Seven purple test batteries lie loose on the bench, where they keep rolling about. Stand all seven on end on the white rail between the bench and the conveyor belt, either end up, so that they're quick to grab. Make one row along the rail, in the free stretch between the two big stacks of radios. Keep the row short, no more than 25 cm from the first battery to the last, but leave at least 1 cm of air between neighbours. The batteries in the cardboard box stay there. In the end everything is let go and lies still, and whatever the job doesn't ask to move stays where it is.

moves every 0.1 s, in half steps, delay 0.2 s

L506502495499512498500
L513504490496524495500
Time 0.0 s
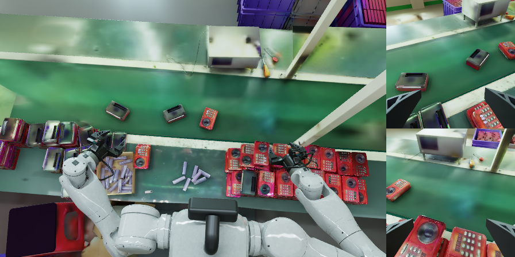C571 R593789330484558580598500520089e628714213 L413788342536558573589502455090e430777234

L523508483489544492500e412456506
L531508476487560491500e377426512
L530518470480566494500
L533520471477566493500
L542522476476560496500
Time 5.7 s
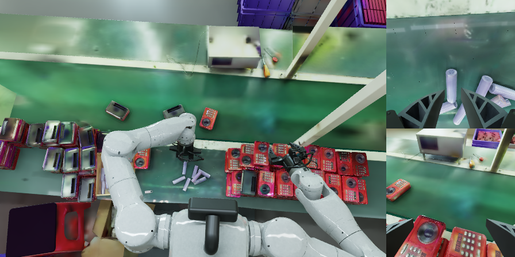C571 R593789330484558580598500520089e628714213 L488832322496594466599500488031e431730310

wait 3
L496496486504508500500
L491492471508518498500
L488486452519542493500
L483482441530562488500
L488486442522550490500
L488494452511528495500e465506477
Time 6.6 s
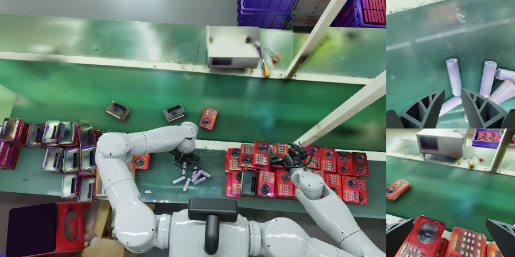C571 R593789330484558580598500520089e628714213 L486831316492597479594500466031e426729308

L493498477504512498500e482508486
L498500487
hold
hold
hold
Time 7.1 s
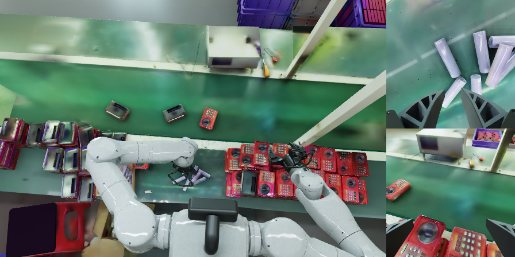C571 R593789330484558580598500520089e628714213 L484829308493599488586500448031e420729304

L502502514496490502500
L507506530491480504500
L513508551481456507500
L518508562472438511500
L517510563480452509500
L516512548491472504500
L508510521495488503500
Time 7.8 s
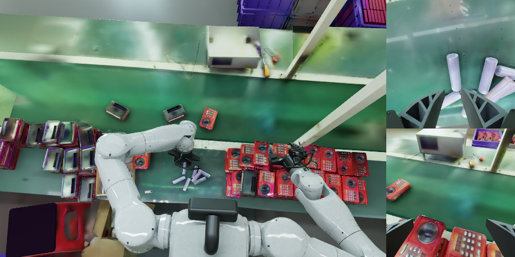C571 R593789330484558580598500520089e628714213 L486831317494595469598499480031e427730308

L503504507
hold
Le496508495
Le496508495
hold
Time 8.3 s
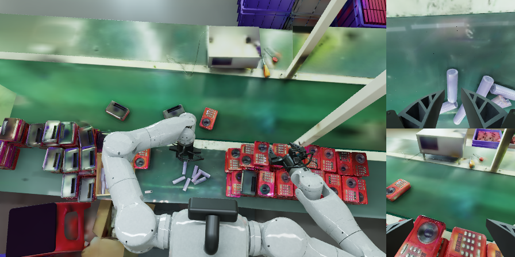C571 R593789330484558580598500520089e628714213 L488832322495594466599501489031e432732310

hold
hold
L498510496
L499518494
L498532487
L499542483
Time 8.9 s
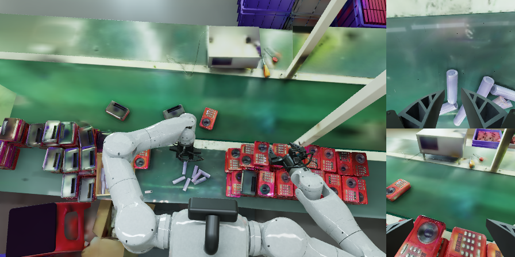C571 R593789330484558580598500520089e628714213 L488833322495594466599501488031e431733309

L499540479
L500532482e498530486
L501522488e496526486
L502514490
L500506496499500498469
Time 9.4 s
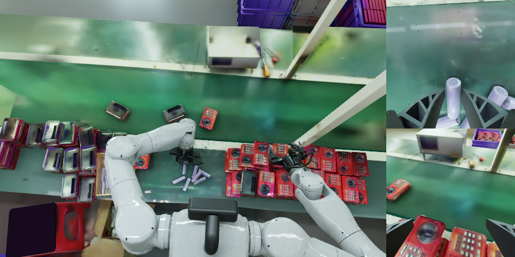C571 R593789330484558580598500520089e628714213 L487841319495594466599501488031e432738307

L502502499501500497469
L500500500500500500483
L502500499500500500483
L502500499500500500483
hold
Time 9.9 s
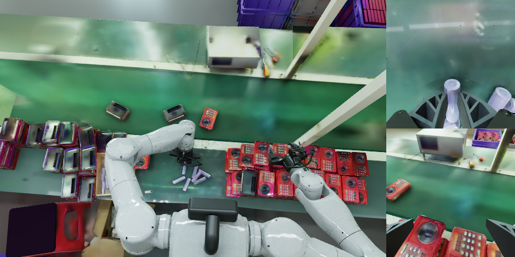C571 R593789330484558580598500520089e628714213 L487843318496594466599500488017e431739307

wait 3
L504482500
L505464502
L527440525521506492490
L547424544541512483490
L562434546556520473490
L561452549567522468490
L563468539569526467490e448520460
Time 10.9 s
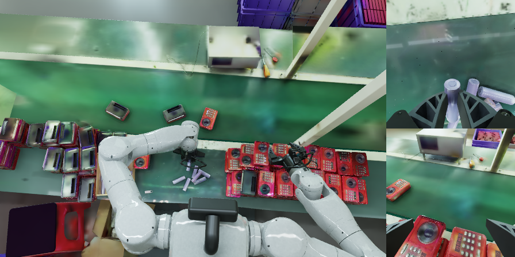C571 R593789330484558580598500520089e628714213 L495831323502599485598495482017e426735306

L564478536569526467490e460534457
L564492527566524467490
L559500525567524468490
L555510523568524470490
L551518523567524473490
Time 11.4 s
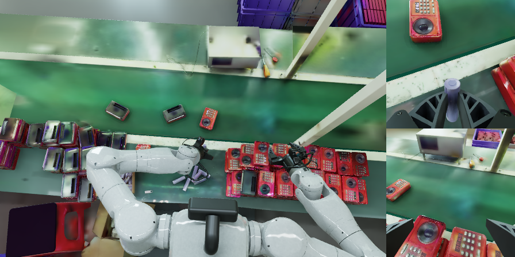C571 R593789330484558580598500520089e628714213 L514822338536581546588487454017e417740298

L551536523560522476490e534574473
L553550523552520480490e554584474
L533558513526510490490
L517554503
L508526503
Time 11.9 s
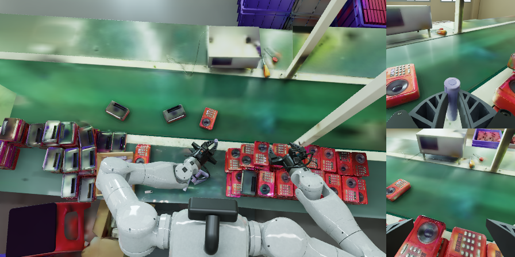C571 R593789330484558580598500520089e628714213 L528827346562535570575499434017e423754292

L503514501
L501504502
hold
hold
hold
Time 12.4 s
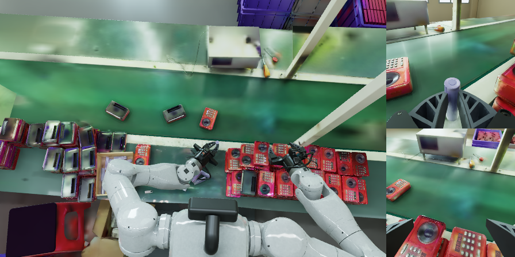C571 R593789330484558580598500520089e628714213 L529832346563535570574500433017e427758291

L499500503500500500514
L499500503500500500514
L498500501500500500511
hold
hold
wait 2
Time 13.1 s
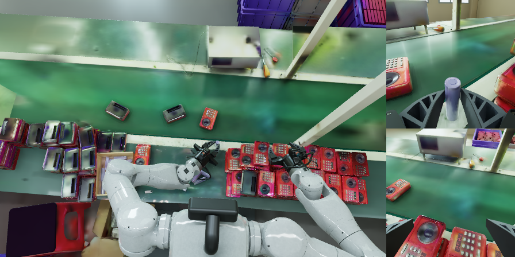C571 R593789330484558580598500520089e628714213 L529832346563535570574500433029e426758291

L492494493
L485486483
L464480457497498504500
L448476436492498506500
L435480420471494518500
L428486417453490531500e426452471
L436480422445488533500e444458476
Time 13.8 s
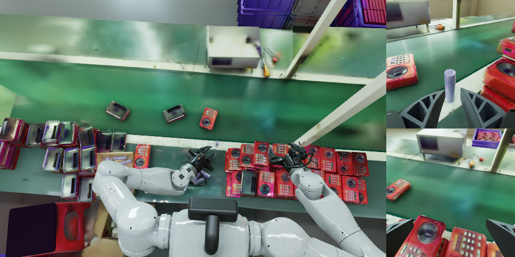C571 R593789330484558580598500520089e628714213 L521828336560542568575499434029e418753289

L439484427441484535500
L446488428440486537500
L450488433440488537500
L456492439440488537500
L459498442438488538500e541510536
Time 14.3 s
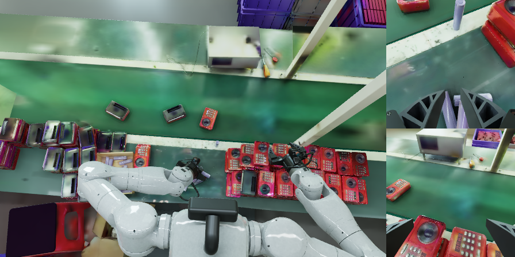C571 R593789330484558580598500520089e628714213 L503828314529589536585494447029e409745287

L464506453441488539500e555510545
L471512456442486536500
L480516476462492527500
L488520488479496517500
L493514490488498508500e520482524
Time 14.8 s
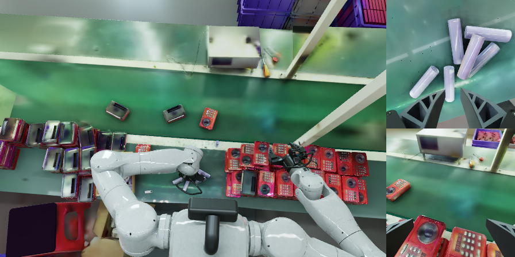C571 R593789330484558580598500520089e628714213 L492830298495598483592498460029e420745297

L496506497e509480518
L497498508
hold
hold
hold
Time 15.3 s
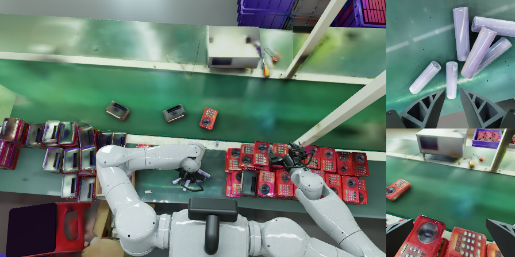C571 R593789330484558580598500520089e628714213 L491832297490597476592500462029e424743301

hold
L498510496
L497520495500502500500
L497534488e509494509
L496544486500504500500e514494511
L494538496
L497530493
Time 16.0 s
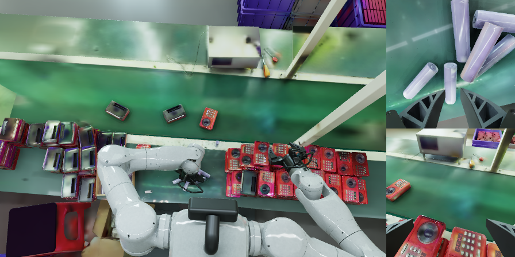C571 R593789330484558580598500520089e628714213 L491837296490597476592500461029e425743301

L498520492
L498514492
L500508496498500501470e506492508
L500504496498500501470e506490508
L501498502502500499483
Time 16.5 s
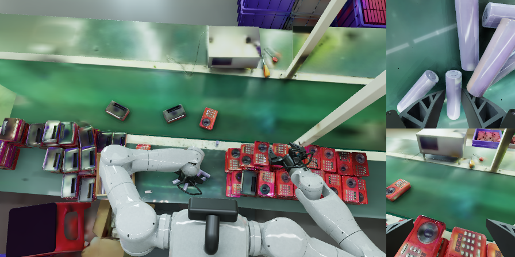C571 R593789330484558580598500520089e628714213 L490843295489597476592500460024e426744301

L503500501499500498483
L502500499499500498483
hold
hold
hold
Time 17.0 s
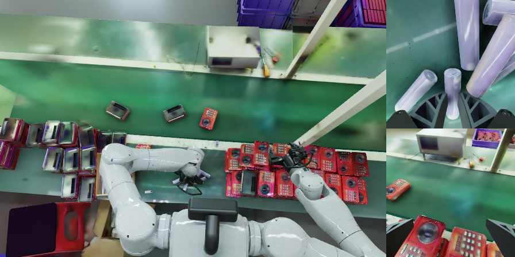C571 R593789330484558580598500520089e628714213 L490843295489597476592500460018e427743302

hold
L502482504
L503464505
L522444541516504488490
L537432569535510477490
L546442582551514463490
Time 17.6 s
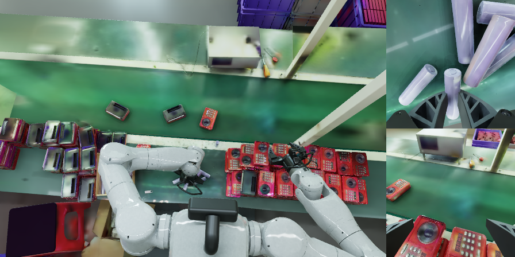C571 R593789330484558580598500520089e628714213 L491838296491597478591499459018e425741302

L546460582558516455490e433482461
L539476579560516454490
L540488574561518456490
L537500569559518457490
L536508567556518456490
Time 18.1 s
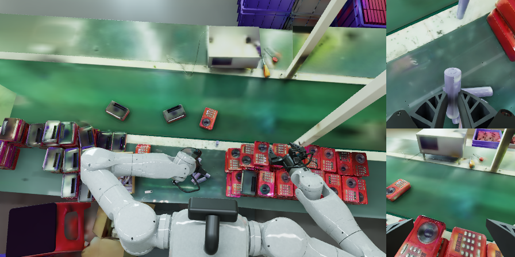C571 R593789330484558580598500520089e628714213 L504826320529592528582491444018e412737295

L531518565557516457490e493548461
L530524563559516457490e516568468
L532544558551516463490
L535558559545514468490
L528554540525506482490
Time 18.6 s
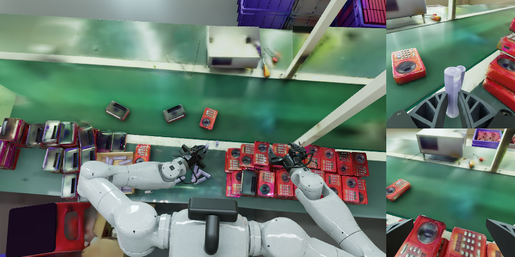C571 R593789330484558580598500520089e628714213 L516825340567543560568496427018e410746287

L516556515
L510528502
L503514501
L502504499
hold
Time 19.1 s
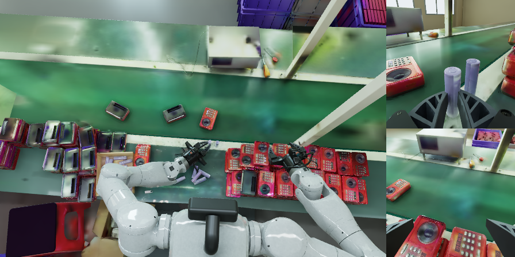C571 R593789330484558580598500520089e628714213 L520835347574525563565500424018e422758287

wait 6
L500502500498500501514
L500502500498500501514
L500500500500502500511
hold
hold
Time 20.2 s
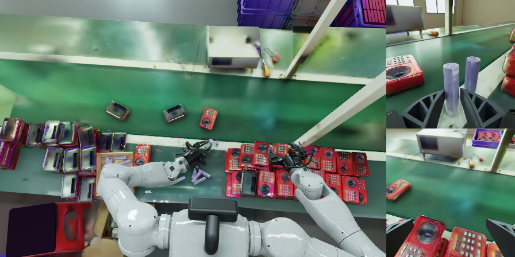C571 R593789330484558580598500520089e628714213 L520836347574526562565500424029e422758287

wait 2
L492492493
L484484485
L471472463494498507500
L462462443487498515500
L467462434467498533500
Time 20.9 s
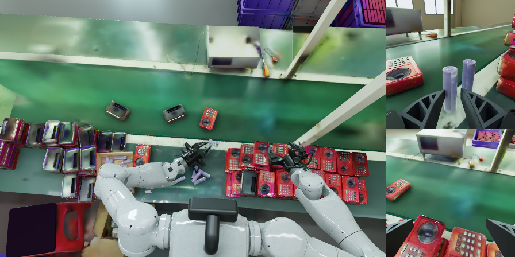C571 R593789330484558580598500520089e628714213 L518834344574527562564500423030e419756287

L471468439452494549500
L486458447449494551500e472452507
L490464451448496553500e506480522
L498468454448496553500
L510470455449496551500
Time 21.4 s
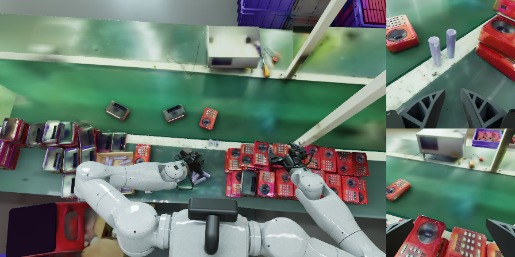C571 R593789330484558580598500520089e628714213 L509830327549575544568497427030e408743287

L512478459449496551500
L509486463446498554500
L511492466445498557500e647462596
L510494469444498560500e669444590
L508500483460500546500e643448563
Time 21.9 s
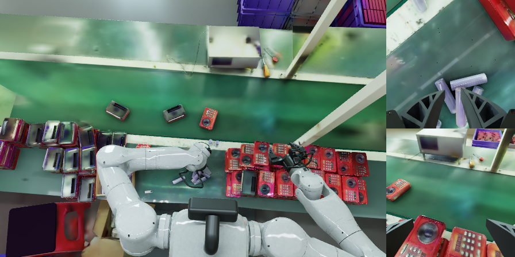C571 R593789330484558580598500520089e628714213 L506828313505600500574496432030e427743302

L509506500477500531500e605462534
L503508505493500514500
L501502506
hold
hold
